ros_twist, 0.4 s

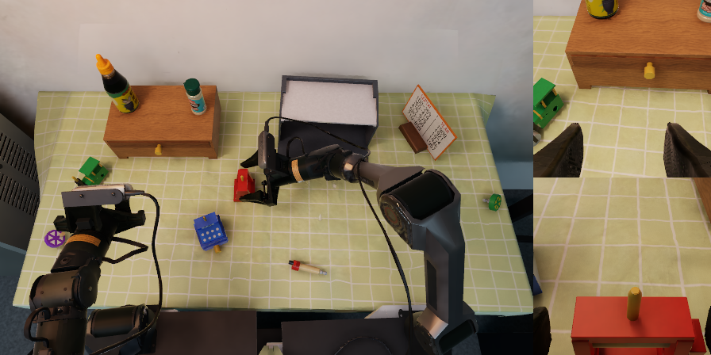R 327 84 68, 0 86 -51, 100 1 1, 84. L 218 317 245, 82 11 -56, 9 -99 -5, 42. Camera -13 19 861, 40 2 -91, 2 -100 -1

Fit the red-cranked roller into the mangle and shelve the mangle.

right_twist: {linear: {x: -0.001, y: 0.012, z: -0.007}, angular: {x: -0.01, y: 0.01, z: 0.00}}
right_gripper: {position: 0.081}
left_twist: {linear: {x: 0.000, y: 0.000, z: 0.000}, angular: {x: 0.00, y: 0.00, z: 0.00}}
left_gripper: {position: 0.043}
